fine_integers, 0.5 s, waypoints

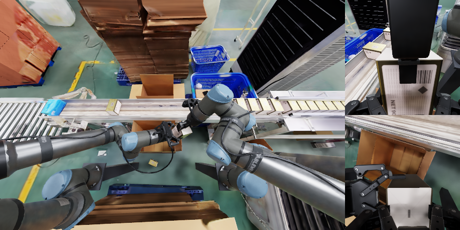R 275 -153 217, -14 36 -92, 33 -86 -39, 62. L 266 -132 179, 28 -77 -57, -94 -34 0, 80. Camera 118 -94 779, 40 1 -92, 0 -100 -1
27499,-15277,21703,-27042,-4955,1033,6180,26628,-13153,17906,19616,-13729,10230,8035

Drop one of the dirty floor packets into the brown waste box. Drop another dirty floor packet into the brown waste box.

27459,-15298,21690,-27041,-4964,1025,2136,26145,-11757,18938,19623,-13726,10238,8760
